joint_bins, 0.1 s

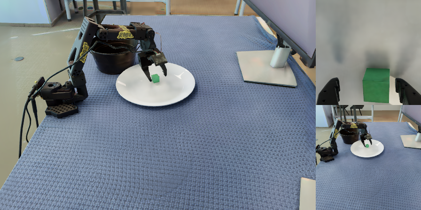R joints -27 32 -18 72 -2, 236 119 22, 9 1 -100, -92 -38 -8, 43. Camera 263 -571 461, -2 78 -63, 100 1 -2

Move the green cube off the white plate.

128 128 128 128 128 93
